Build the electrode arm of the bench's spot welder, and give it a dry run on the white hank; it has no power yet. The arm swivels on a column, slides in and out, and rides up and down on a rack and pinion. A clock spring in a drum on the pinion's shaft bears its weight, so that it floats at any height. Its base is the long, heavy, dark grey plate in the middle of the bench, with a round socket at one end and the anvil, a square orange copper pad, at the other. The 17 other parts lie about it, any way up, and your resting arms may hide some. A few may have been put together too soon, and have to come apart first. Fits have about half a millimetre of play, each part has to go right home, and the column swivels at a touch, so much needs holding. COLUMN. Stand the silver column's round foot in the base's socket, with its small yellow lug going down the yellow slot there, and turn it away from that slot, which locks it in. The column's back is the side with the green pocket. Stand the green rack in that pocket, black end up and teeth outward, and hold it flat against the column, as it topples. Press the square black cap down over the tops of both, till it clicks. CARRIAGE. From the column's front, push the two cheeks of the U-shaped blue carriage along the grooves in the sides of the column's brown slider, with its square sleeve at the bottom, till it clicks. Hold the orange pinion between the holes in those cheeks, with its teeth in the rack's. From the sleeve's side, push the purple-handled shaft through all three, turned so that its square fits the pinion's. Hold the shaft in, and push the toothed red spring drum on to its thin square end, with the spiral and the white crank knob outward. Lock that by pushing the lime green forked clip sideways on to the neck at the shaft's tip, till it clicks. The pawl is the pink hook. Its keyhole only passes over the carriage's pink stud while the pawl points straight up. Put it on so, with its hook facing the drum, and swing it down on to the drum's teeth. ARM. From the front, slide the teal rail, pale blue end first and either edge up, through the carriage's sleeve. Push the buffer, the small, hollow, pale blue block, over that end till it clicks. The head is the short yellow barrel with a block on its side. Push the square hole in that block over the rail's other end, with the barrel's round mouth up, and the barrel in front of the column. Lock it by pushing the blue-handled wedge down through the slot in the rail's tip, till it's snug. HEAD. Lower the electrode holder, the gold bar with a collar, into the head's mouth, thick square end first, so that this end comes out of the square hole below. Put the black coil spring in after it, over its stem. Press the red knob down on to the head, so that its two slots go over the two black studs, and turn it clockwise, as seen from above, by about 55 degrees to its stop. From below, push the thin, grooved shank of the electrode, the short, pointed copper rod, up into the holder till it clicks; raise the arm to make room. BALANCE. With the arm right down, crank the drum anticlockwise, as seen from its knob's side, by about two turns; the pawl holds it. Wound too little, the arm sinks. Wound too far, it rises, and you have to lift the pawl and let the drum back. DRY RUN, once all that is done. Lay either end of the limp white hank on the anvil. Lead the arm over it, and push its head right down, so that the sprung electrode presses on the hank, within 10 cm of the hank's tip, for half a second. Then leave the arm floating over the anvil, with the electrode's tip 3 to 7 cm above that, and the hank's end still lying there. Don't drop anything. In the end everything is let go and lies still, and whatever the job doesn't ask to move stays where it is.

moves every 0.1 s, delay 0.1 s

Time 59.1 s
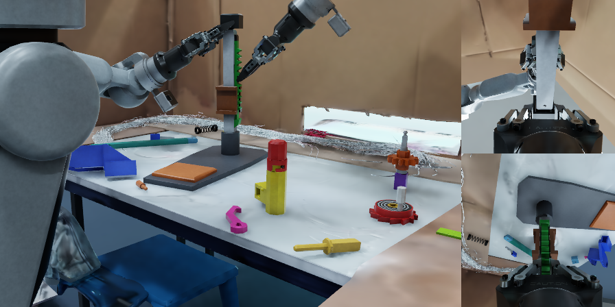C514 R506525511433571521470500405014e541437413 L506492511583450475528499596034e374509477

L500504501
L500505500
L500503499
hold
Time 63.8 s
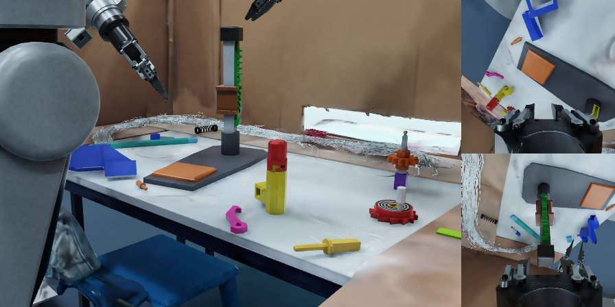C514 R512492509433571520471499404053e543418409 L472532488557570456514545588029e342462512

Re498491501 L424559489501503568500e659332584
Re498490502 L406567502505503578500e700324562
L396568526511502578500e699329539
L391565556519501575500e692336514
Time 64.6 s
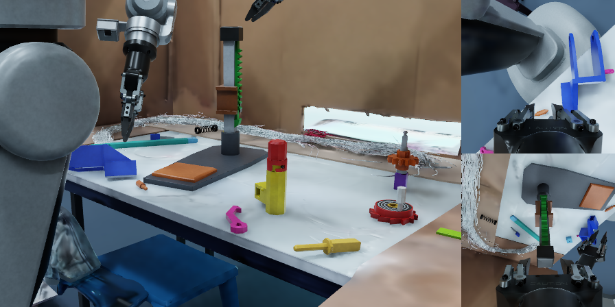C514 R512493509433571520471499404053e543417409 L448552479487587452482546587029e404417532

L494502511503499503500
hold
hold
hold
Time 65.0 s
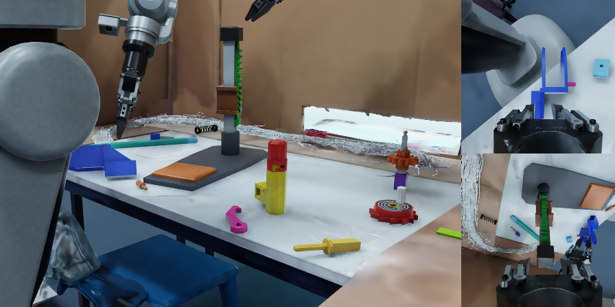C514 R512493509433571520471499404053e543417409 L446553482485588454480543588029e408411530

hold
R494506501501501500500 L498507494
R487514502502501500500 L497515490
R483519501 L495519488e521504495
R483520501 L496520489e526502492
R488514502 L495518492
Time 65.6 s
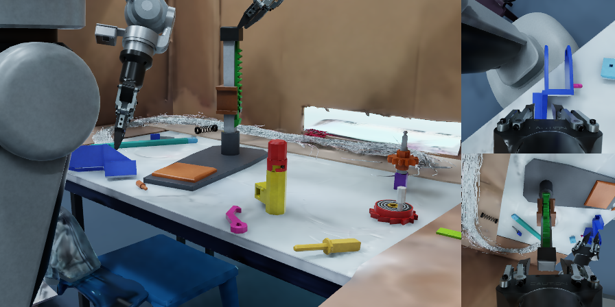C514 R506498511433571523470502405053e543418409 L445559477485587454480543588029e414414529

R492510500 L495516492
R497505500 L497512495e518500493
R499503498 L499508497e521496491
R500502499499500500460 L499503501501501499471
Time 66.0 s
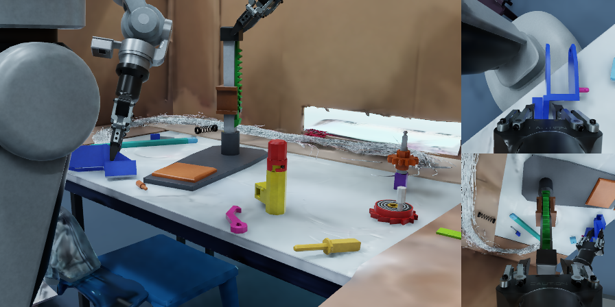C514 R504500512433571522470502405053e543419410 L444564474485587453480543588029e420415528

R500502499499500500460 L500502502501500499471
R500502499500500500460 L499501501500500500482
R501502499500500500467 L499501500500500500492
R501501498499500500467 L499501501500500500492
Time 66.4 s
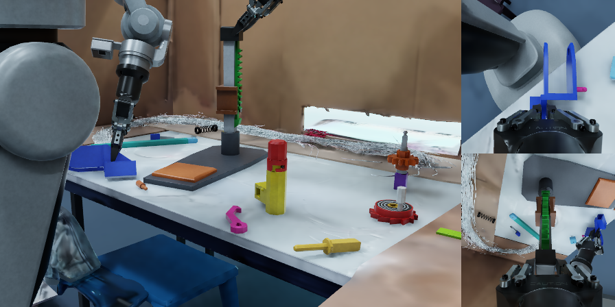C514 R504500512433570522470501405034e543419410 L444564474485587454480543588009e422415527

R500501499499500500467 L499501501500500500492
L499496500
L499492500
L502485505500494502492e502482496
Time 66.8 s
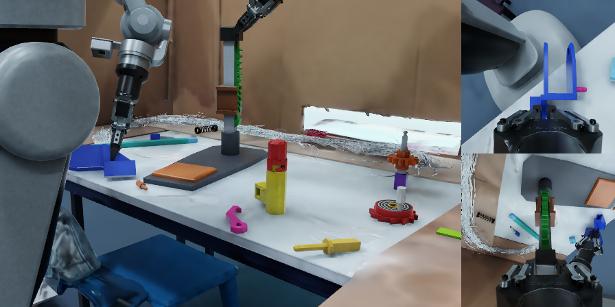C514 R504500512432571522470501404034e543419410 L444564475485587454480543588009e421414527

L504481509500487503492e499478495
Re499494501 L508482520501475506492
Re499494501 L511485526500464509492
R501501499 L513488534500458510492
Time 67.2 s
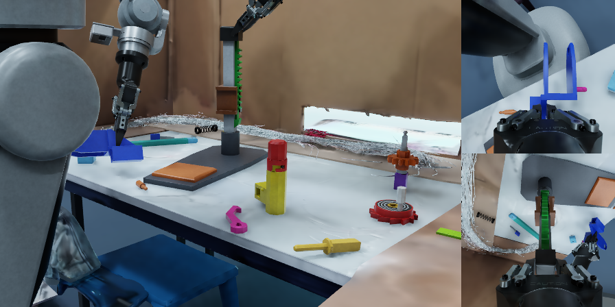C514 R504500512432570522470501405034e543419411 L448556481495586450446540574009e418406526

L515488537501455510492
L514489538501454511492
L515489537501455511492
L514489537501455511492e476487502
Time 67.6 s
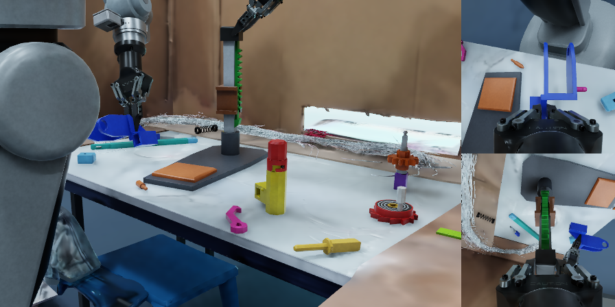C514 R504500512432571522470501405034e542418411 L454553495512587453409529529009e411401527

L514488535501455510492e470488504
L515487532500455509492
L515487532500455510492
L514488533500455510492
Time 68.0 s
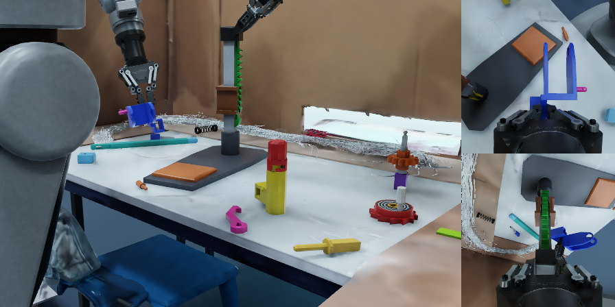C514 R504500512432571522470501404034e542418411 L460549512526591468408513463009e403396527

L514488533500455510492e479495501
L516487530500458509492e480500503
L519487526499461508492
Re499494501 L521490517500474505492
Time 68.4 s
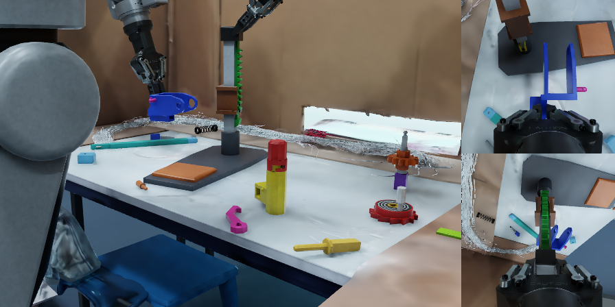C514 R504500512432571522470501404034e542418411 L463545527526595486450501413009e397393527

Re499493501 L522493511501485502492
L516497503501493501492
L512498500
L507498500e498504502
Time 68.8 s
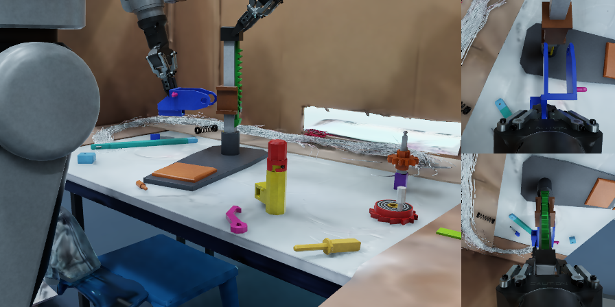C514 R504500512433571522470501405034e542417411 L469543530524597492469500405009e399393527

L504498501e496503502
L502499502
L502499501
L502499501
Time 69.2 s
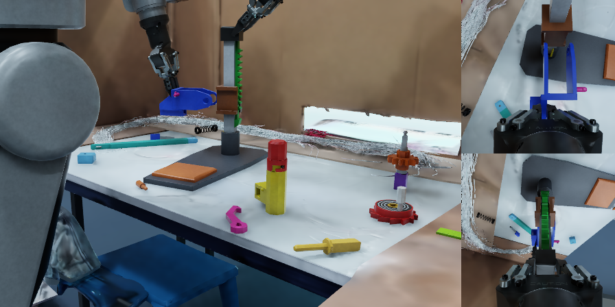C514 R504500512433571522470501405034e542417411 L470543530524597492469500405009e399394527

L502499501
L502499501
L502499501
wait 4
L502499500499499500492
L504499499
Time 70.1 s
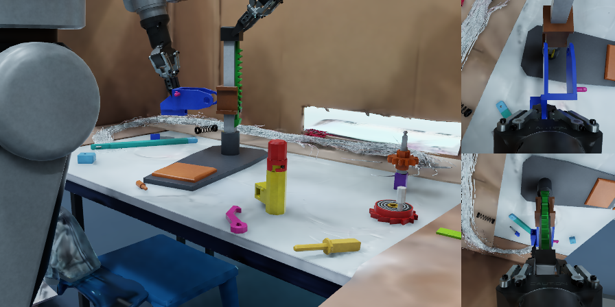C514 R504500512433571522470501405034e542417411 L471542530525596492469500405009e399394527

L504500499
L503501498
L503501498
L503500498
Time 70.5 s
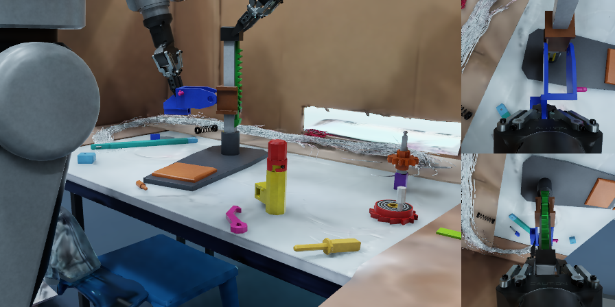C514 R504500512433571522470501405034e542417411 L473542530525596492469500405009e400394527

L502500499
L501501499
hold
hold
